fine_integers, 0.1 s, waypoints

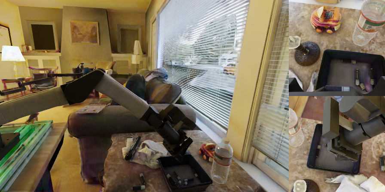R 635 -23 90, 67 8 -73, 7 -100 -4, 48. Camera 347 -487 500, 27 93 -26, 96 -27 3
63493,-2253,8985,-28692,-837,-11205,4810

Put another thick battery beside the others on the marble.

62490,-2247,14602,-28721,-850,-11177,4241
